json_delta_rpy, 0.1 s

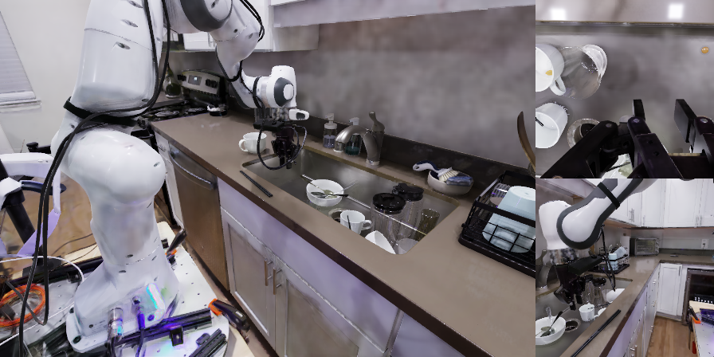R 572 183 50, -5 -12 -99, -4 99 -12, 34. Camera -20 -506 458, 53 72 -46, 80 -60 -2

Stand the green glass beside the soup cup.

{"arm": {"position": {"x": -1.1, "y": -5.7, "z": -4.7}, "rotation": {"roll": -0.4, "pitch": 0.1, "yaw": 0.7}}}
